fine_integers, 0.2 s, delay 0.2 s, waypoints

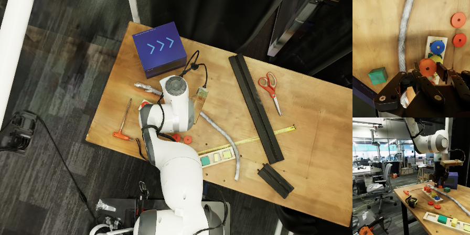R 590 -1 89, -2 -2 -100, -94 33 1, 36. Camera 332 -14 1374, 17 1 -99, 6 -100 0
59002,-81,8939,18047,-25422,42,3582

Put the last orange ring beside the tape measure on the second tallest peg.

59106,3979,9123,18563,-25332,-2,1955
